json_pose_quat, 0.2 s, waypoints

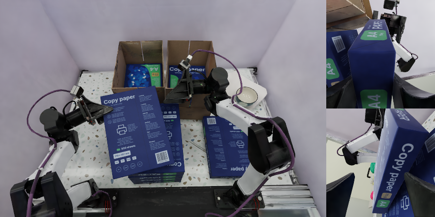R 308 -5 313, -11 99 7, 42 11 -90, 86. L 275 208 281, 52 -85 5, -23 -9 97, 48. Camera -80 -1 851, 54 1 -84, 0 -100 -2
{"right": {"position": [0.308, -0.005, 0.313], "rotation": [0.720, -0.657, -0.185, -0.123], "gripper": 0.086}, "left": {"position": [0.275, 0.208, 0.281], "rotation": [0.668, 0.682, 0.103, 0.279], "gripper": 0.048}}

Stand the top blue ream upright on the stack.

{"right": {"position": [0.305, -0.002, 0.322], "rotation": [0.721, -0.652, -0.201, -0.123], "gripper": 0.087}, "left": {"position": [0.256, 0.204, 0.321], "rotation": [0.661, 0.670, 0.024, 0.337], "gripper": 0.007}}
